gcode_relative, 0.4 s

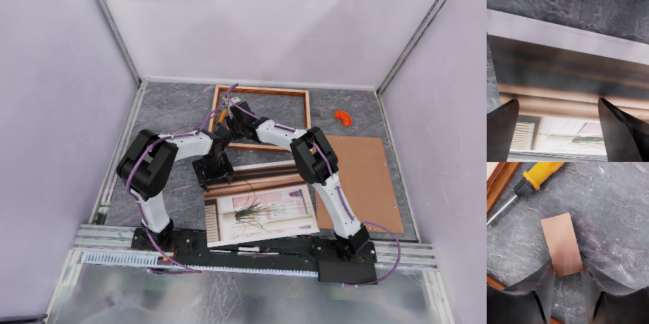R 466 94 19, 61 39 -69, 54 -84 0, 27. L 219 143 15, -2 0 -100, 42 -91 -1, 80. Camera -166 33 910, 48 2 -88, 6 -100 1

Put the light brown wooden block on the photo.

T1 G91 G1 X4.9 Y7.9 Z7.0 A0.7 B-1.4 C6.0 S50.1
